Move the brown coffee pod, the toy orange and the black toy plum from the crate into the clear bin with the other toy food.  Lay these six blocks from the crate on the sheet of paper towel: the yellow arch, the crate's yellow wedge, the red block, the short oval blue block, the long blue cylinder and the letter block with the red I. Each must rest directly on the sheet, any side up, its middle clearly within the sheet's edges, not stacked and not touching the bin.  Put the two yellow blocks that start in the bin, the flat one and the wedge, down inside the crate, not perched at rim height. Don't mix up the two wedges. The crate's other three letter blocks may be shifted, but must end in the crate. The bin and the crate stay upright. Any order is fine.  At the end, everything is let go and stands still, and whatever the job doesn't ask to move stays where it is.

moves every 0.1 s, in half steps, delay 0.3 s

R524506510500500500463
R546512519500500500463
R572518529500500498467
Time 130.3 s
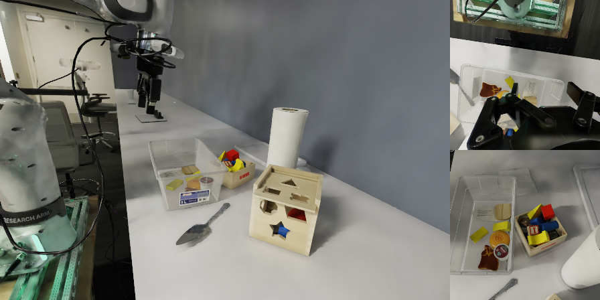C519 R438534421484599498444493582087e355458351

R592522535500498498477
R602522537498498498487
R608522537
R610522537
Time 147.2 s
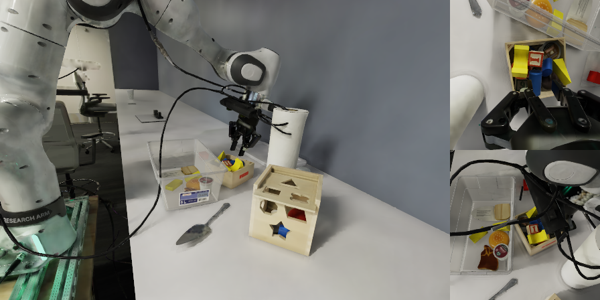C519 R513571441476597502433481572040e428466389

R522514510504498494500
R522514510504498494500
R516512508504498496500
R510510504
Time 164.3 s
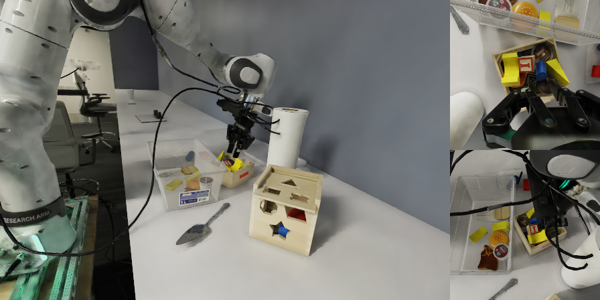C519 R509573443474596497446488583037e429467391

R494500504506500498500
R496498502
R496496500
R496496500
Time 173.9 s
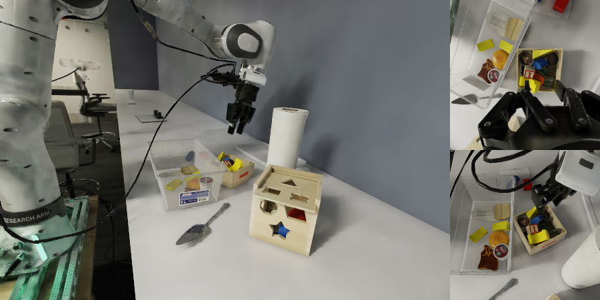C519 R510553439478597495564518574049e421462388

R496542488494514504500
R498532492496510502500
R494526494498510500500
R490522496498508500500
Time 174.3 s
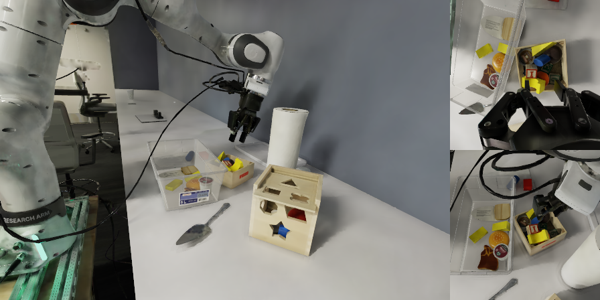C519 R512559436473596495572524565049e425464389

R486520496498508500500
R484518496498508500500
R484518496498508500500
R484518498498508500500
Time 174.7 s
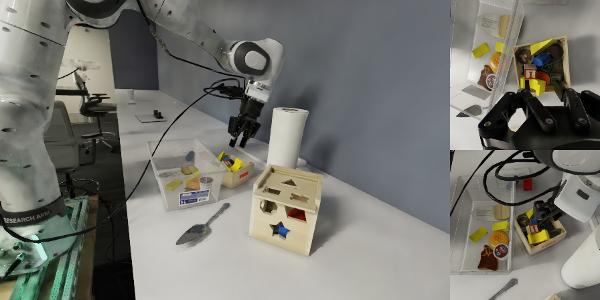C519 R512563436472596495573524564049e427465390

R484516498498506500500
R486510498496506500500
R488504498496506500500
R490502500496506500500
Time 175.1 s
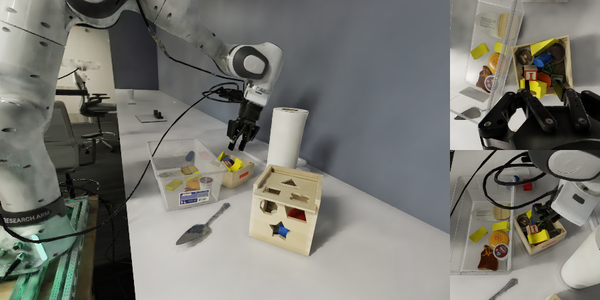C519 R511566435472596495573524564049e427465390

R490500500498506500500
R490500500498506500500
R490500500498506500500
R492500500
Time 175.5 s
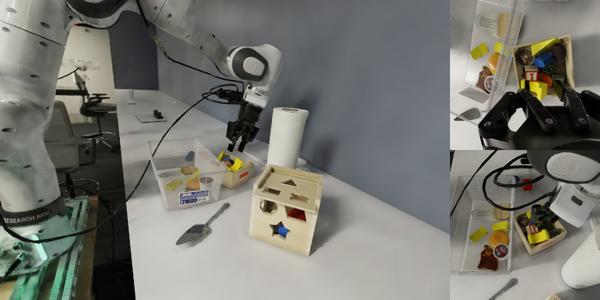C519 R511567435472596495573524564049e427465390

R494498500
R494496500
R496494500
R496494500
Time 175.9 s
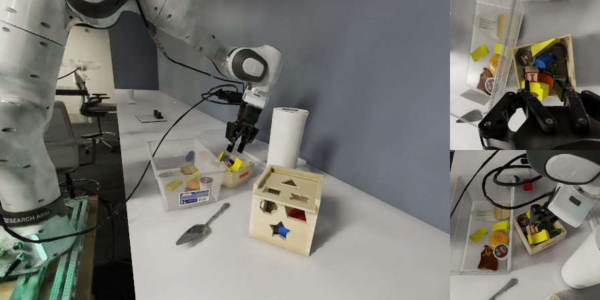C519 R510568435471596495574525562049e427465390

R498496498
hold
hold
hold
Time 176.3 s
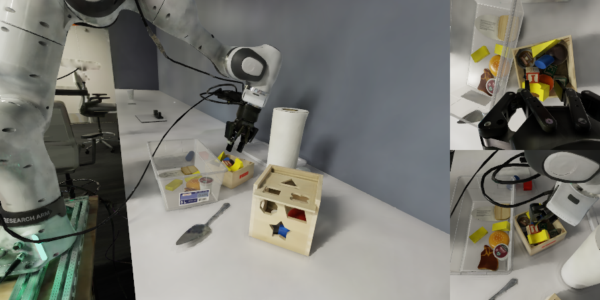C519 R509567435472596495575525562049e426465389

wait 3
R498502498496500496500
R494504494494498492500
R492504492494498492500
R486502488492498490500
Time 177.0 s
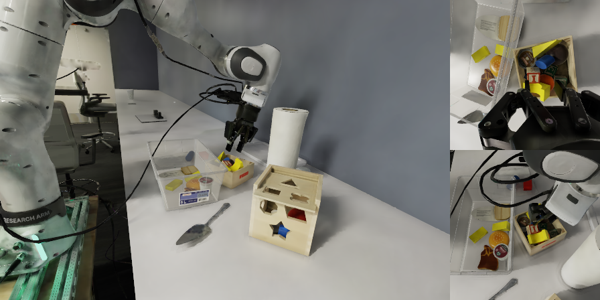C519 R509567435472596495575525562049e425464389

R484500486490498490500
R486500486490500490500
R490504488492500494500
R494510492494500496500
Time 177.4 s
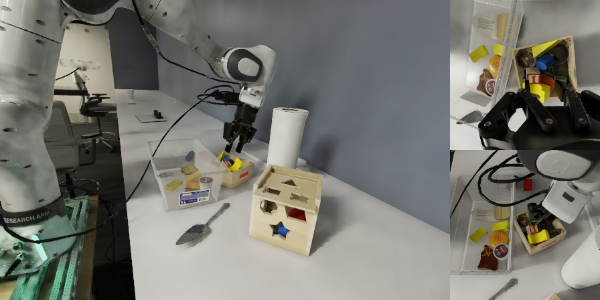C519 R508568435475597494575523561049e424463389

R500512492
R500516492
R500516492
R500516494
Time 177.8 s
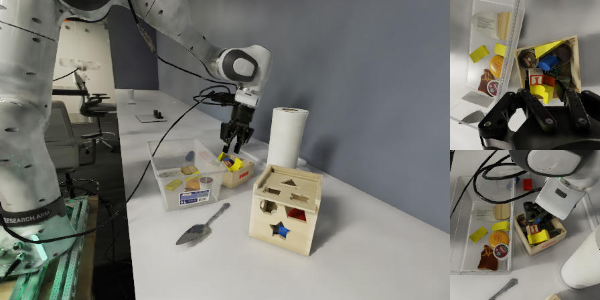C519 R507569435477597492576523561049e422462388

R500518494
R500520494
R500518494
R500520496
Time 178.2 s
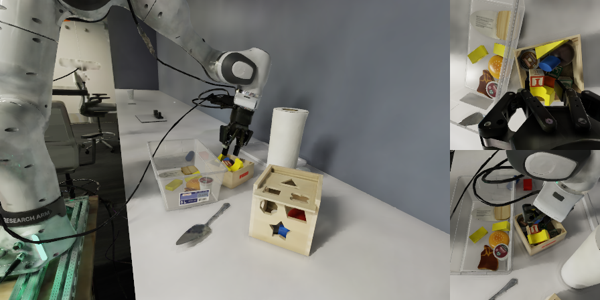C519 R506571434477597492576523560049e422462388

R500520496
R500520496
R500520496
R500522496
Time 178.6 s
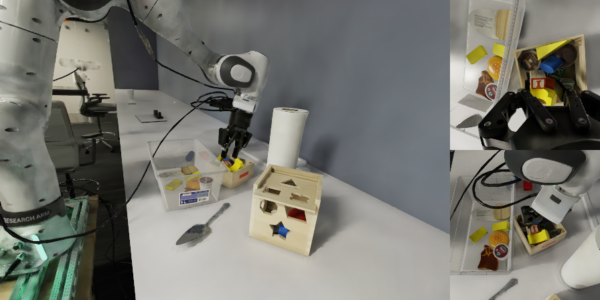C519 R505573434478597492576523560049e422462388

R502522498
R502522498
R502524498
R502522498
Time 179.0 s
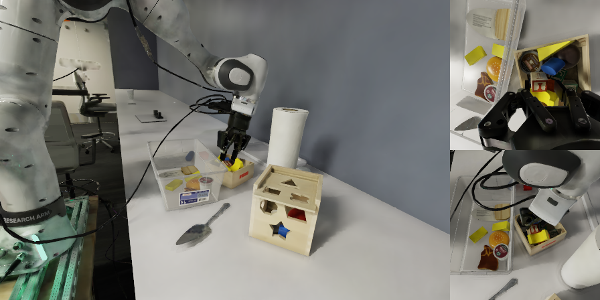C519 R504576434478597492576522560049e422462389

R502520498
R502516498
R504512498
R506508498
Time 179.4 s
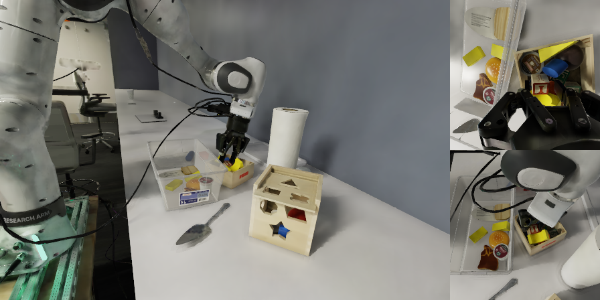C519 R504578434478597492576522560049e422462389

R506508498
R506506498
R504506496498498498460
R502506498498498500460
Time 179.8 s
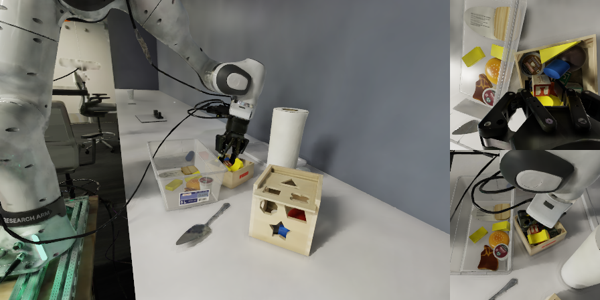C519 R503579434478597492576522560049e422462389

R500504498498498500460
R500502498498500500465
R500500498500500500470
R500500498500500500470
